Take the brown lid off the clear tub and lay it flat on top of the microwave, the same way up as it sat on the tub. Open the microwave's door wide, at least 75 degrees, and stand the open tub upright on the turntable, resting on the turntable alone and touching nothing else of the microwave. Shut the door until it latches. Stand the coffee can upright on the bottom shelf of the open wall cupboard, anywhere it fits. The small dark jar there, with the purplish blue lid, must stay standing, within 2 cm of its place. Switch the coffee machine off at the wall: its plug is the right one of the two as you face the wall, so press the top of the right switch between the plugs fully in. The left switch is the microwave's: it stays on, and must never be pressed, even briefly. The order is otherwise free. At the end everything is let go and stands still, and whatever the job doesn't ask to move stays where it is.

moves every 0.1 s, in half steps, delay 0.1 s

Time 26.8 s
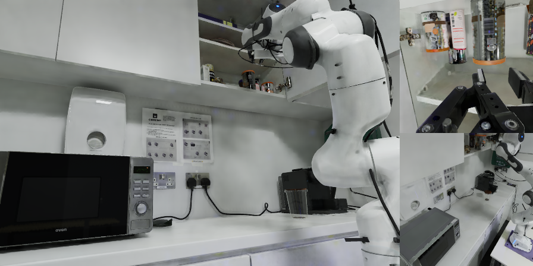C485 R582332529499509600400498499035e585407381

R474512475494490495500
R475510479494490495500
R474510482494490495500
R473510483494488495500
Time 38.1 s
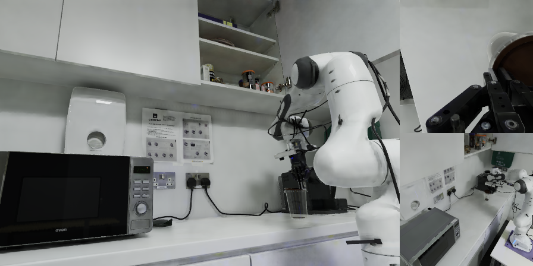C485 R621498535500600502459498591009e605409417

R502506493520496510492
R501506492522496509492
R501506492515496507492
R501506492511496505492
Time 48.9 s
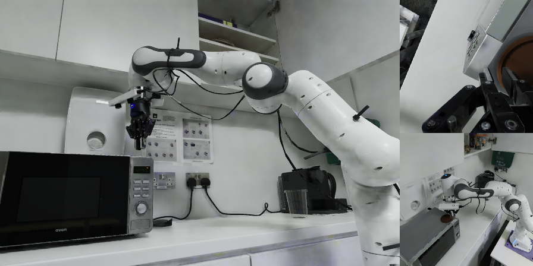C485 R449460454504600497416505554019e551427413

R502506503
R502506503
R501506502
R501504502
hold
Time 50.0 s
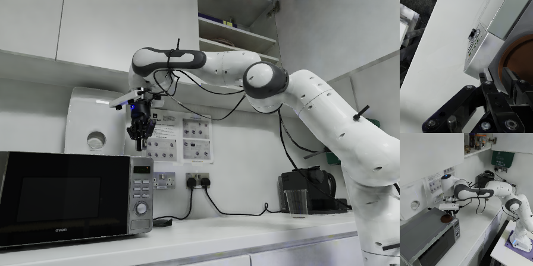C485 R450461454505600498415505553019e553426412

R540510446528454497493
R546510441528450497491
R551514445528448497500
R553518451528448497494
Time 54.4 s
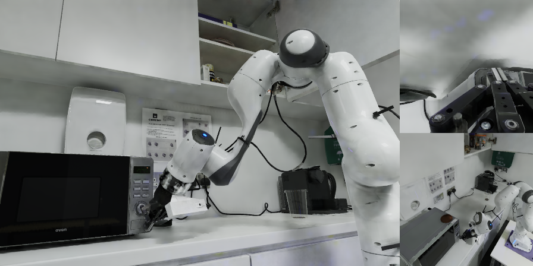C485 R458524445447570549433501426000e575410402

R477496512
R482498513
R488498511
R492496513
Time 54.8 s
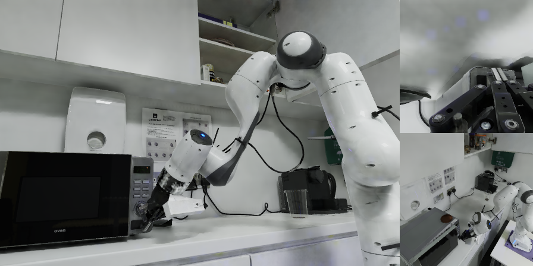C485 R455524445446570546435500424000e574411403

R495494514
R495494514
R498494514
R498494514
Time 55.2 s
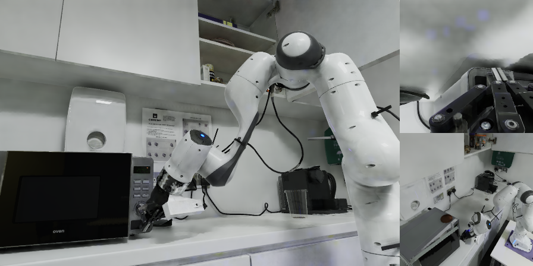C485 R455525445446570546435500424000e573411403

R498494514
R498494514
R498494514
R498494514
R519466486
R542438456
R549400449499504498500
R557372443496506495500
R556358454493508490500
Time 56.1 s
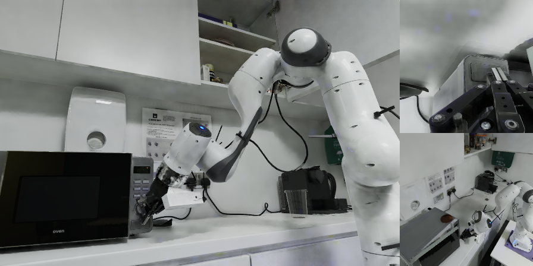C485 R455517443446570546435499424000e578409401

R554396463494506492500
R551402472493508488500
R549402479490510483500
R541386482486510478500
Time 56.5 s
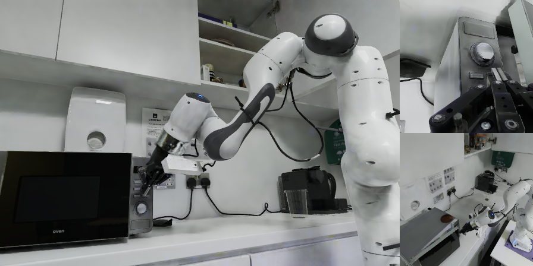C485 R456498441447572545433497425000e590406395

R535370480486510478500
R526364478485510479500
R512376476482510479500
R499390476482510479500
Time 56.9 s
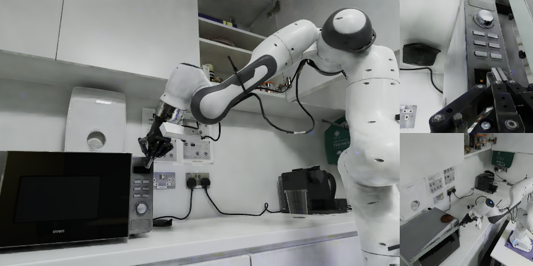C485 R458474443456578544429499430000e598405392

R468434474483512480500
R443474470481514481500
R428508469483514483500
R425528468484514485500
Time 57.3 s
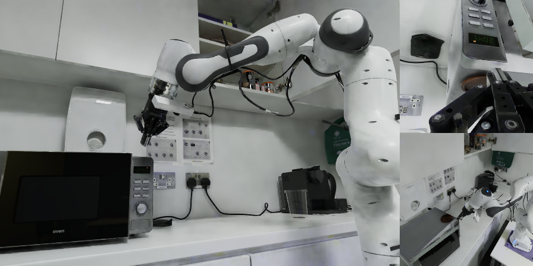C485 R455459443461582543425499434000e597405392

R434532467485514486500
R447528465487512489500
R460522462487512489500
R474516462488510491500
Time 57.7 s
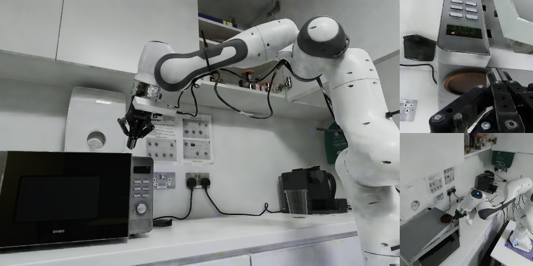C485 R443461444466585542422500437000e583407395

R483514460488510491500
R488516459490510493500
R490516460490510493500
R492518459490508493500
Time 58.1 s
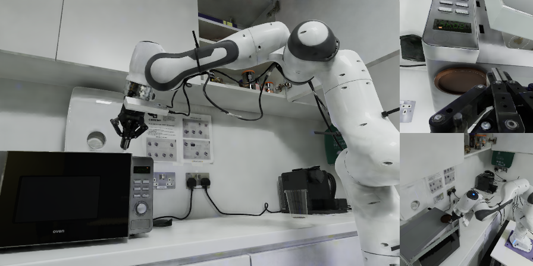C485 R438461444468585542420500440000e576409397

R493518460488508491500
R498518460490508493500
R505516459490506493500
R509516458490506493500
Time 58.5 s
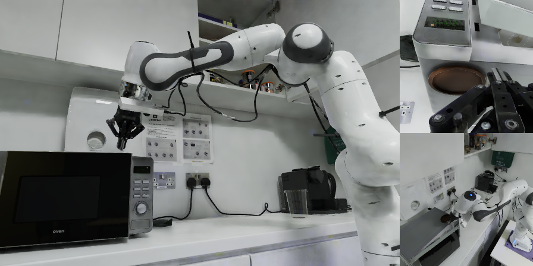C485 R435462444469586542419500441000e573411397

R514516458490504493500
R515516457490504493500
R515516457490504493500
R513512463492504493500
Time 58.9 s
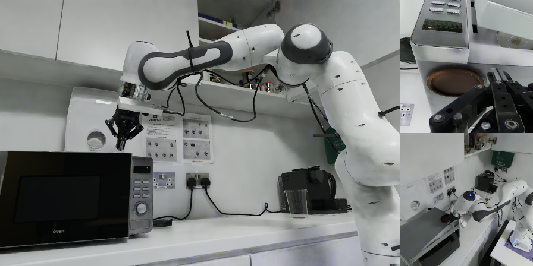C485 R435462443471587540419500441000e572411397

R511506477495504496500
R506502491
R504502499
R502500503
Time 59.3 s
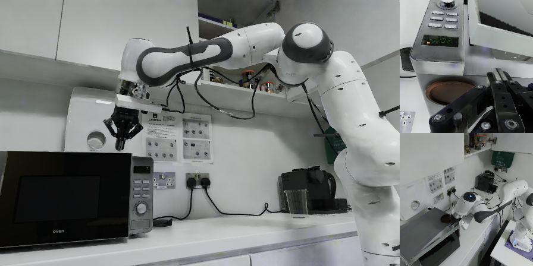C485 R436464438473588538418500443000e572411396

R502500503
R502500503
R502500503
R502500503
R502500503
R502500503
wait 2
R501520502
R500540500
R500560500
R496572501
R493556500
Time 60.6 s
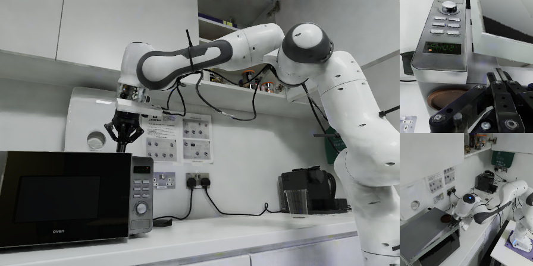C485 R437468438475589538417500444000e572411397

R492534503
R498514474506486505500
R505502446509476508500
R513500423510468507500
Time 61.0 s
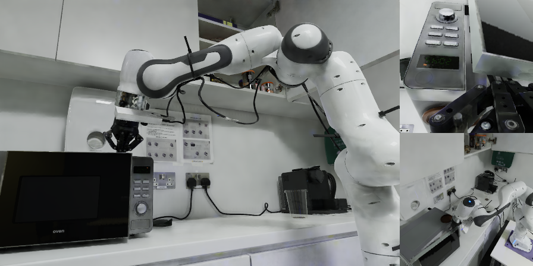C485 R437474438475590537418500443000e572411397

R523500406509462506500
R530498399508460504500
R530500406508460504500
R527502405505458504500
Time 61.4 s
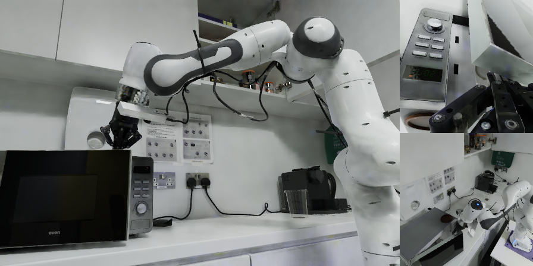C485 R438473424466588534428499431000e578409394

R523502403504458502500
R520504406501460502500
R515504402501460502500
R508504400502458503500
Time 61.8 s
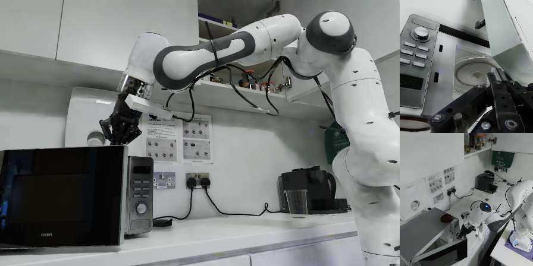C485 R440473413461587529440500420000e584407392

R505504405502460503500
R499504401502458503500
R494502400501458502500
R490502405501460502500
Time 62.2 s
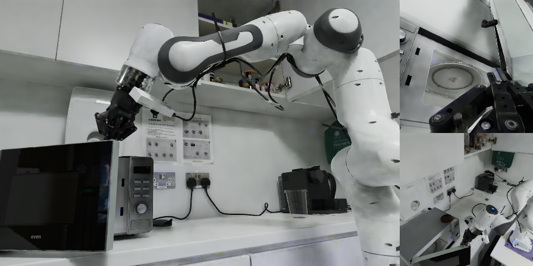C485 R440473397456587521457500410000e586406390

R483502406500460503500
R477502405501458504500
R471502410501460504500
R461504407501460504500
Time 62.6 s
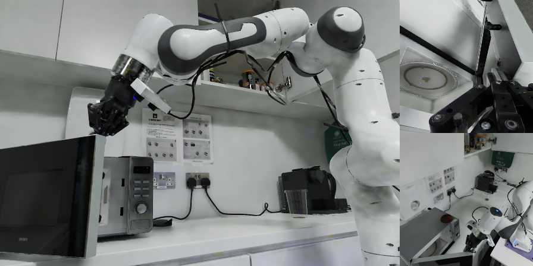C485 R439473385453587514471500404000e586406389

R453504405502458503500
R447502410500460503500
R437500410500460503500
R429500410501460504500
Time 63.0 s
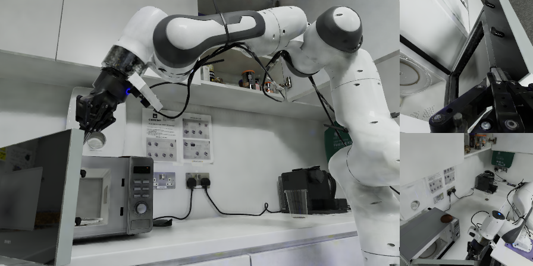C485 R435474371452587504491500400000e583407388

R430500418501464504500
R424500417501468504500
R421500416500472503500
R420500422500476503500
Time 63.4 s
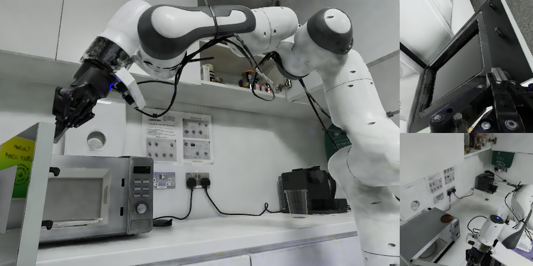C485 R429474361451587497505500400000e576409387

R423500425500482503500
R425500431500486500500
R427500434502488499500
R443500453503490500500
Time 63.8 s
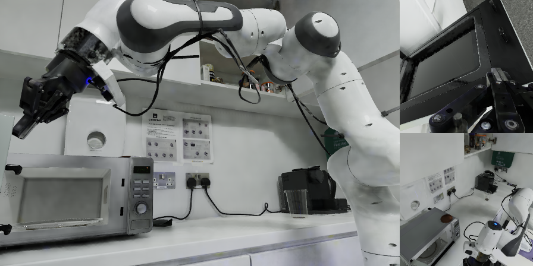C485 R420474350451587492514498401000e567413386

R457500472504492502500
R496490501506494501500
R529476523506496501500
R556464539506496501500
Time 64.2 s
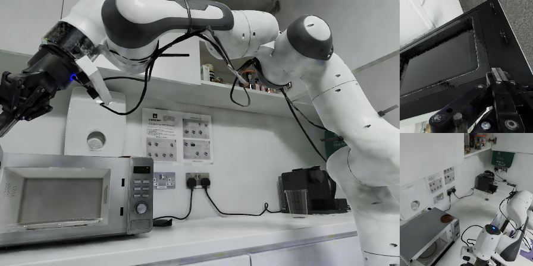C485 R416473346451586490516497401000e562416385

R556468536506496501500
R574474543504498502514
R585482545504500505511
R595486552505502506508
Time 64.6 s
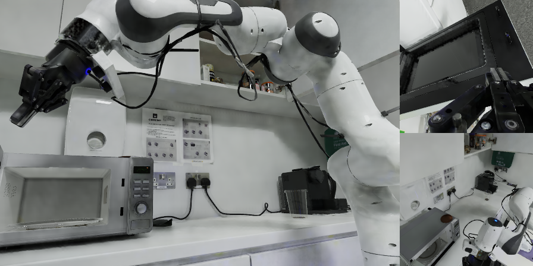C485 R421468351450586491515498401007e569412386

R575490542503500508500
R578492545504504512519
R579496551502506516519
R585498559503510520517
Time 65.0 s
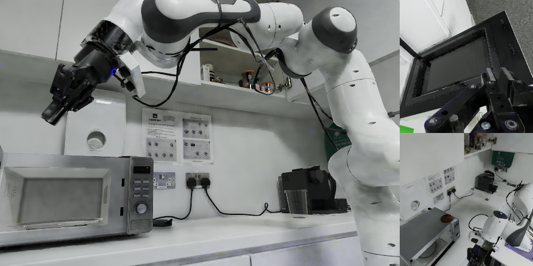C485 R430465356448585493513499401013e579408387

R573500548502508516508
R579498551500510517520
R582494551500510520519
R588494559500512520517
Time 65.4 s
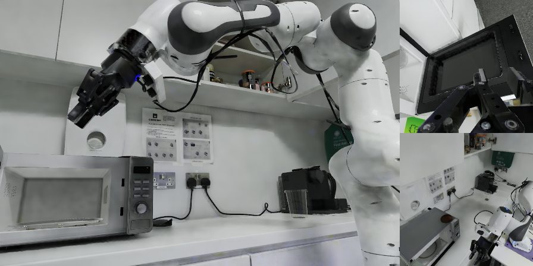C485 R440465364442581496508501400037e593406387

R573496548500510517508
R578494549500512517520
R579492551500512520519
R582492554500514520517
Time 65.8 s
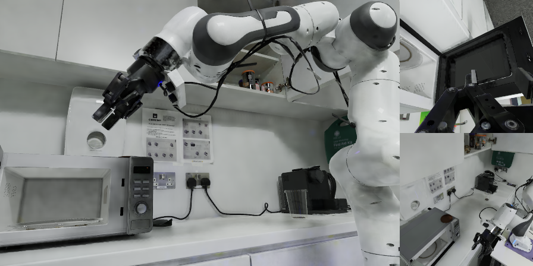C485 R449464371436577499502501400056e606405387

R572494547500510517508
R566494543502510516520
R557494537502508516519
R550494535501508514517
